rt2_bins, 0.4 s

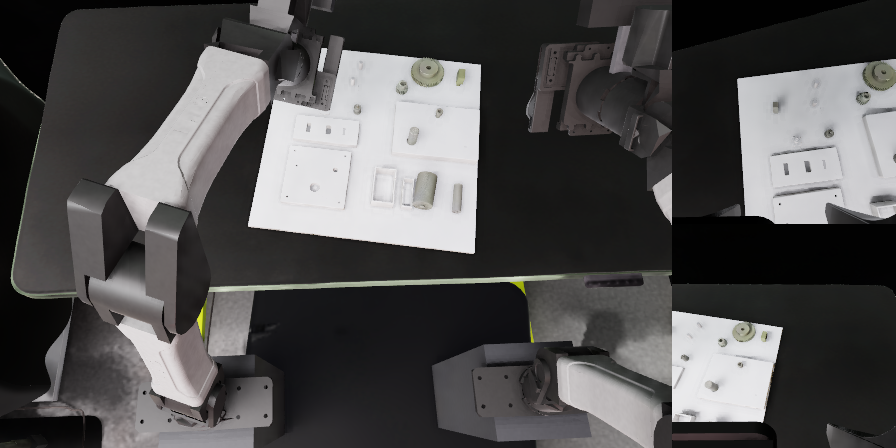R 341 -252 236, 75 0 -66, 1 -100 1, 74. L 436 99 151, 57 -14 -81, -28 -96 -3, 74. Camera -8 54 786, 35 -1 -94, -4 -100 0

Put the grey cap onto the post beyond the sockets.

0 128 128 128 128 128 128 0 146 101 111 131 138 115 0
